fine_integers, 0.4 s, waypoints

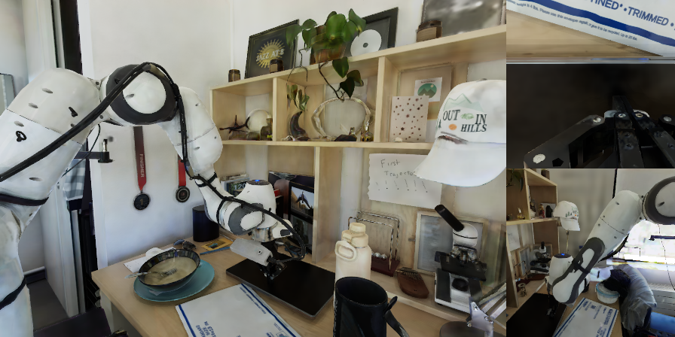R 629 -20 33, 18 3 -98, -13 99 0, 0. Camera 88 -553 497, 65 75 -12, 76 -66 0
62948,-2023,3320,-1974,29522,198,27

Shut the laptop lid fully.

59440,-1232,7473,-2256,29773,2049,4637
